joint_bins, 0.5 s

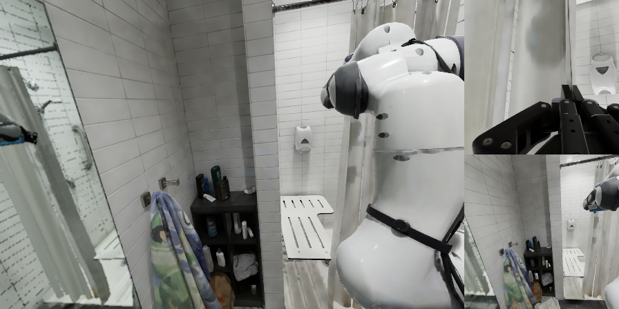R joints -15 12 -23 -92 -3 155 10, 640 -480 660, 56 -54 -62, 70 72 0, 1. Camera -165 320 757, 95 -19 -26, -23 -97 -11

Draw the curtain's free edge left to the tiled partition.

146 117 127 116 99 127 161 0
